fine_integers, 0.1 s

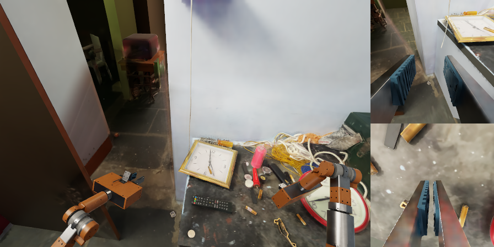R 454 -407 61, 16 7 -98, 37 -93 -1, 5. L 530 209 126, 79 -40 -47, -45 -89 0, 33. Base. Camera 55 2 774, 80 0 -60, 0 -100 0
45392,-40695,6107,-30346,-5784,-2705,454,52968,20935,12644,24391,-5874,14607,3332,0,0,0

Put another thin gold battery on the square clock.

44910,-41960,6577,-30487,-5404,-2789,3274,52968,20935,12644,24380,-5887,14599,3173,0,0,0
